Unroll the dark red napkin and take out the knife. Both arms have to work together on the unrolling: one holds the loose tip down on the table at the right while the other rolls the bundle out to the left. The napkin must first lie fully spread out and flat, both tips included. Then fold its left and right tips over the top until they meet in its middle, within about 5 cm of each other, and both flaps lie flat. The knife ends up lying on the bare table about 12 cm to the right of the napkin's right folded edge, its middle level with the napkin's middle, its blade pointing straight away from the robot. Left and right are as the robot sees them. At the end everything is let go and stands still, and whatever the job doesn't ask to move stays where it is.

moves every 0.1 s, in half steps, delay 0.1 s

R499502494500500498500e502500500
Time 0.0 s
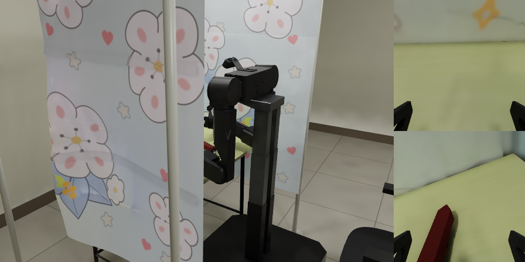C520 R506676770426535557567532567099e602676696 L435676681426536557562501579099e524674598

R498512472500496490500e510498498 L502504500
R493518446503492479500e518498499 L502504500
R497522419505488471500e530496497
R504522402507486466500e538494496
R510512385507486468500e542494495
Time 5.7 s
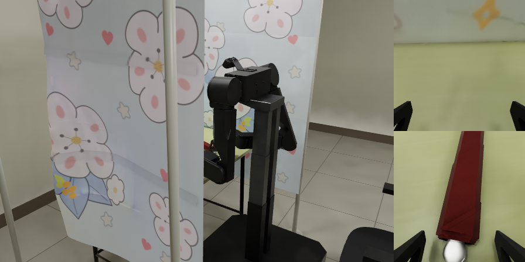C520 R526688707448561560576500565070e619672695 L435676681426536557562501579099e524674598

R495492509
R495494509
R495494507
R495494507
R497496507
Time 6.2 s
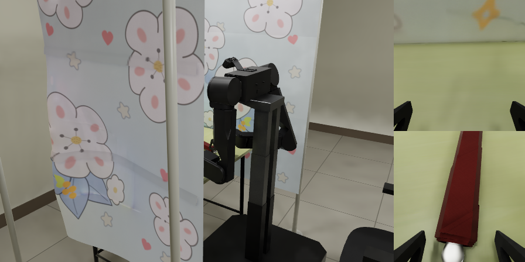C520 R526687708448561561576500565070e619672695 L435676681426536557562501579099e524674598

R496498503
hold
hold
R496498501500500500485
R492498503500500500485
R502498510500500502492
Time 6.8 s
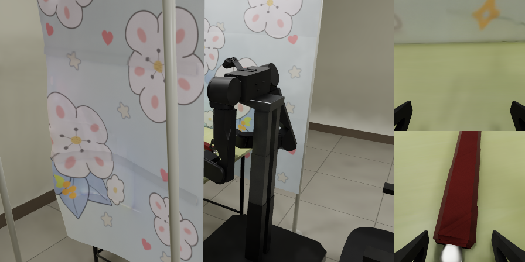C520 R526687708449561561576500565054e620672695 L435676681426536557562501579099e524674598

R512498514
R521500517
R528504520
R530504522
R529504518
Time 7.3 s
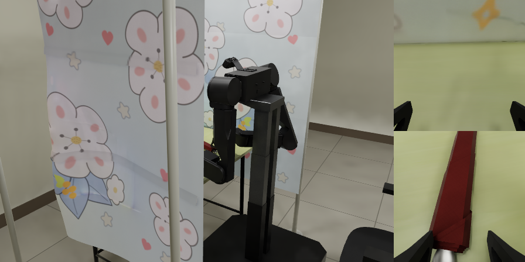C520 R528686712447559561576501565054e622671698 L435676681426536557562501579099e524674598

R526506512
R520506511
R520504511
R523504515
R523504515
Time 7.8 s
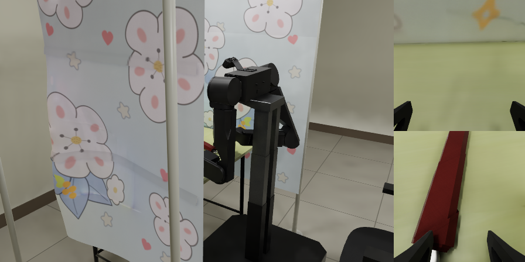C520 R532686714447559561576502565054e625670701 L435676681426536557562501579099e524674598

R521504515
R518504511
R515504508
R513506504
R511506502
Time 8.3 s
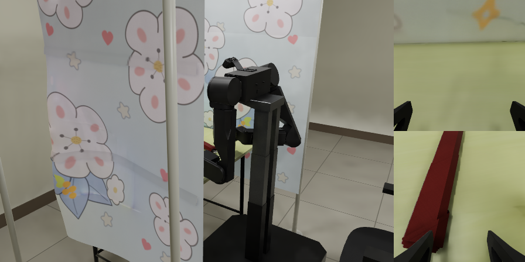C520 R534685716447559561576501565054e627669703 L435676681426536557562501579099e524674598

R509508503
R509508503
R509508503
R509504503
R504504501
hold
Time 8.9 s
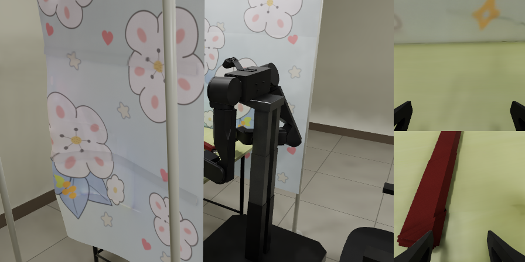C520 R535686716448560561576501565054e628669703 L435676681426536557562501579099e524674598

hold
hold
R495488497
R491474491
R471474480
R457488471
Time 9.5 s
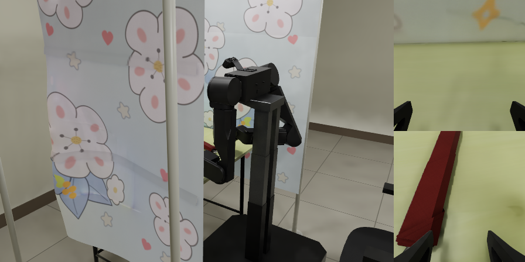C520 R533683715448560561576499565054e626670701 L435676681426536557562501579099e524674598

R452498467
R459502474
R464498479
R469498481
R475504486
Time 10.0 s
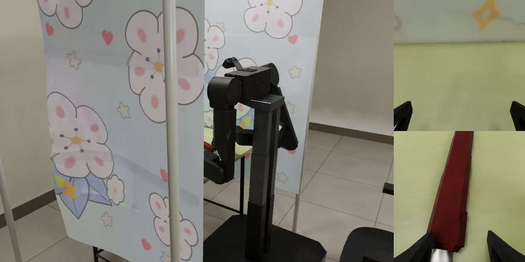C520 R528684711449561561577500564054e621672696 L435676681426536557562501579099e524674598

R482508489
R484510490
R486514488
R486514490
R488508490
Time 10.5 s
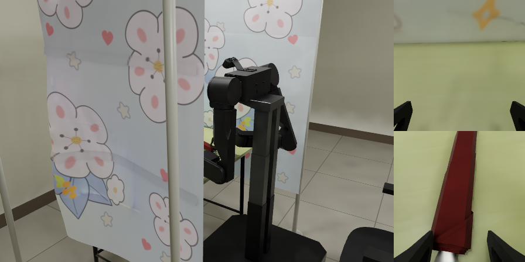C520 R527687710449560561577500564054e620672695 L435676681426536557562501579099e524674598

R489502492
R489498492
R489498492
R489498492
R489498492
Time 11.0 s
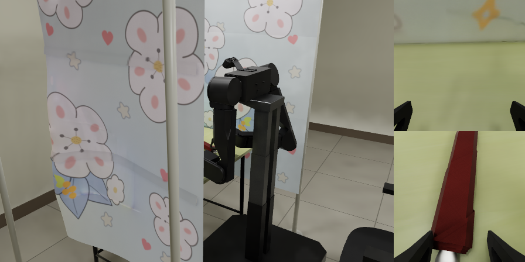C520 R526687710449560561576500564054e619672695 L435676681426536557562501579099e524674598

R493500495
R495500497
R495500497
R497500496
R497500496
hold
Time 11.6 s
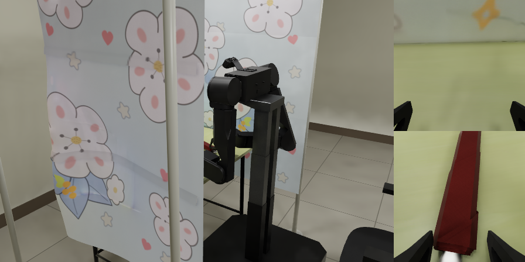C520 R525687710448560561576500565054e619672696 L435676681426536557562501579099e524674598

hold
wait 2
R507500505
R514500512
R519498515
R523498519
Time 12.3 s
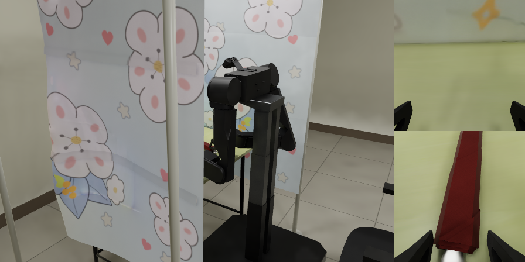C520 R526687710448561560576501565054e619672696 L435676681426536557562501579099e524674598

R526496520
R526496520
R527498518
R529500518
R531498519
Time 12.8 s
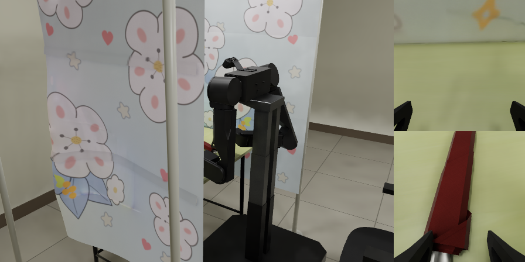C520 R529687712447560560576501565054e622671699 L435676681426536557562501579099e524674598

R529496520
R525496518
R521496519
R523496519
R526496522
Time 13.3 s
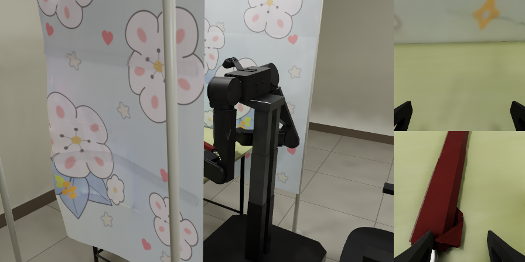C520 R532687714447560560576501565054e625670702 L435676681426536557562501579099e524674598

R526496520
R521496519
R516498514
R512498510
R512498510
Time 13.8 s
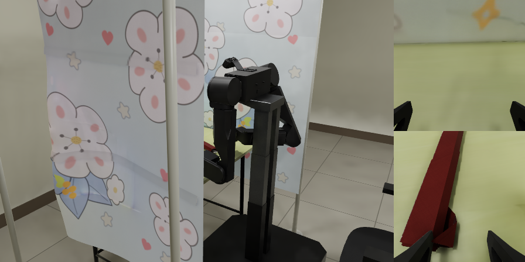C520 R534687715447560560576501565054e627669704 L435676681426536557562501579099e524674598

R512498510
R512498510
R509498509
R505498505
R503498504
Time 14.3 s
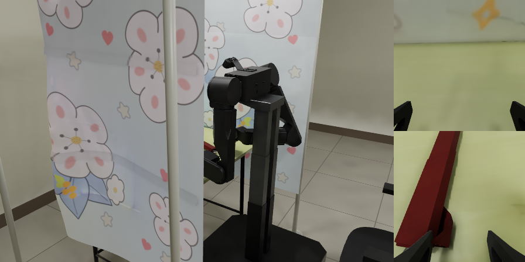C520 R535686717448560560576501565054e628669704 L435676681426536557562501579099e524674598

hold
hold
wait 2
R493510493500500500460 L508500501495498497500
R488520486500500500460 L517500503491498493500
R484534486498500498460 L524492508491498495500
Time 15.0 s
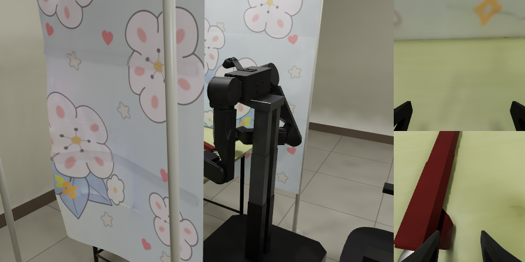C520 R535687717448559562576500565020e628669704 L436678680427541554561503579099e524674599

R482542491498500498479 L527488514491498495500
R482526491 L527490514493498495500
R482514489 L527488514493498495500
R486508486 L528492512491498495500
R488502486 L526490512493498495500
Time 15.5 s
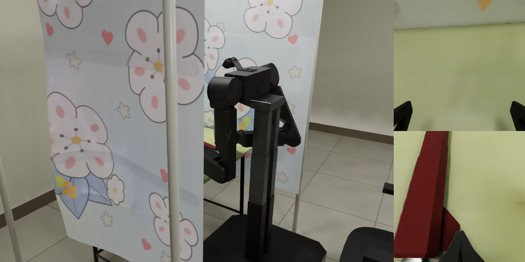C520 R534690717448559562577500564000e627669705 L441678681428550547559508581099e526675602

R474478492497490496500 L526492512493498493500
R459452496498482498500 L524490512491498495500
R462454504499488506500 L518488511
R461444510502490510500 L518490511497500496500
R461444508500484502500 L519494507493498495500e494500503
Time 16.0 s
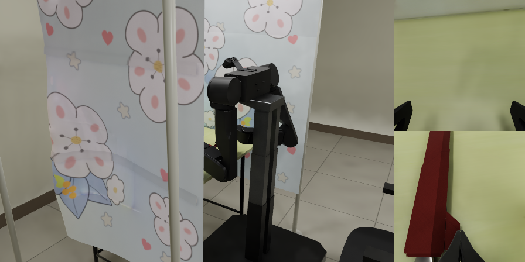C520 R529685716445563554570500571000e623670708 L446678681430558541557512581099e528676605

R466448514503490506500 L516490510e492500501
R466444526503490508500 L518492509496502499500
R466444528502486502500 L517494503491498495500
R468446529505492507500 L513490506
R468444529503492508500 L516488514498500498500
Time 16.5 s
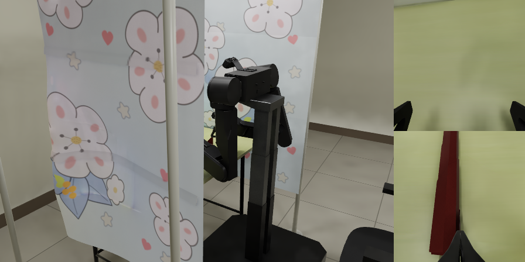C520 R521673720438561549562500578000e617671716 L450679681432564535557515581099e527676606

R465446524500484502500 L518488511493498497500e489500510
R470448527503490506500 L514488514e485500506
R483436521505498507500 L506484515498502500500
R497436505 L505484507496500501500
R494424503499500508500 L506484509496500501500
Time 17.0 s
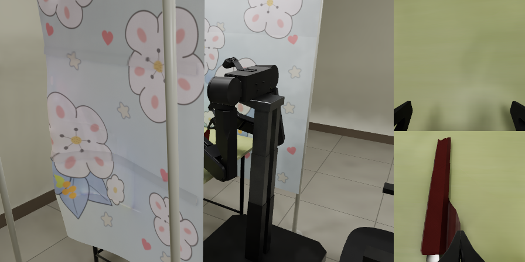C520 R519661724437563545556497583000e611671722 L455680682434569530556518581099e527676608

R489432506500502510500e469514473 L506486509
R493460505499500508500e488512465 L510484511496498499500
R500482510497504507500 L516484512491496497500e487502520
R508504513 L515482520498500498500e487500518
R508510513 L507484517500502500500
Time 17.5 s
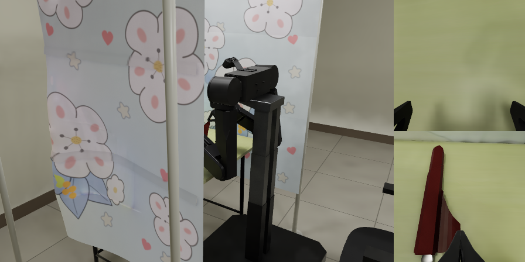C520 R518655726434560545556500583000e609672721 L458679683436573524555522581099e526676609

R513512518e532494499 L503488506
R510510513e527496492 L502486510500500502500
R508508511 L504486510500500500500
R505506507 L504486512
R508508511 L502486512500500502500
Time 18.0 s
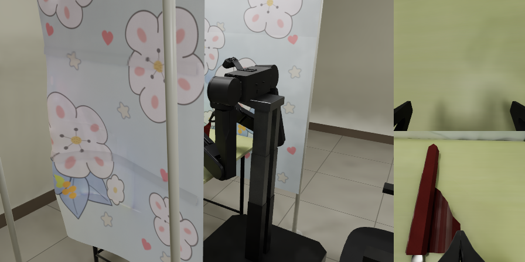C520 R521657729434561545556500583000e614670721 L459680682437575522555522581099e526676610

R508508511 L502486512
R503506506 L502486514
Re507500491 L500488510
Re504502487 L497488509
L497488509
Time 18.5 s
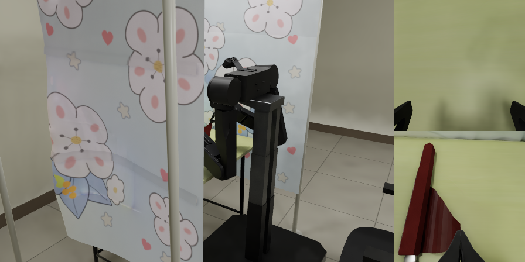C520 R522658732435560546557498582000e617669723 L459679683437575521555523581099e526676611

R495500495 L497488509
R495500495 L499490506
R495500495 L501494504
R497500496
hold
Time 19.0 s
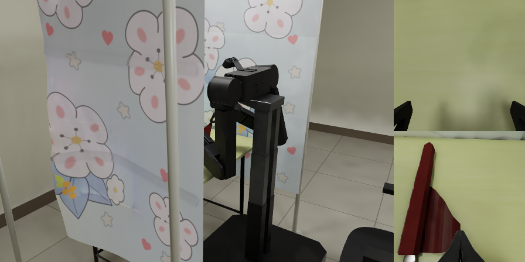C520 R522658731435561545557499582000e617669722 L459678684437574522555523581099e526676612

hold
hold
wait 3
Re506506473
Re509512444
Re510514423
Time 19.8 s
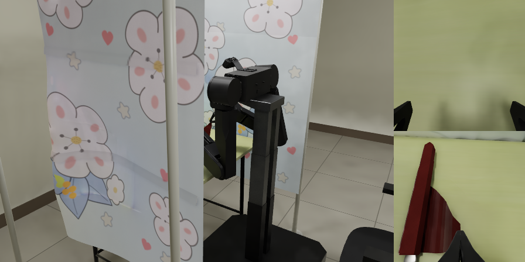C520 R522658731435561545556499583000e617670719 L459678684437574522555523581099e526676612

Re505502483
Re504502477
R496498499506492499500e505498507
R501498506e504504475
Re500500502
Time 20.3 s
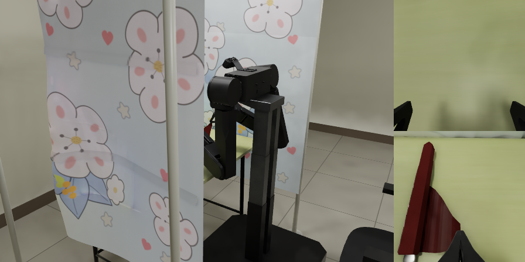C520 R521658731434560544555499584000e618671714 L459678684437574522555523581099e526676612

R503500504e500504478
R497500494e499498508
Re501502484
R497500494e498498512
Re500502486
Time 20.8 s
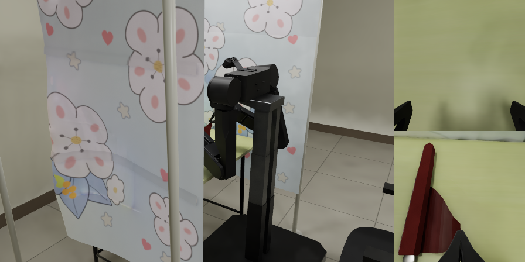C520 R522658731434560545556500583000e618671713 L459678684437574522555523581099e526676612

R497500496e498498514
R503500506e498502488
R497500496e498498514
R503500504e498502488
R497500496e498498512
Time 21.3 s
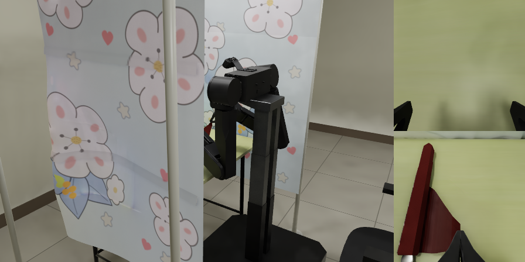C520 R522658731434560545556500583000e618671713 L459678684437574522555523581099e526676612

R503500504e498502486
R497500496e498498512
R503500506e498502486
R497500496e498498512
R503500506e498502488
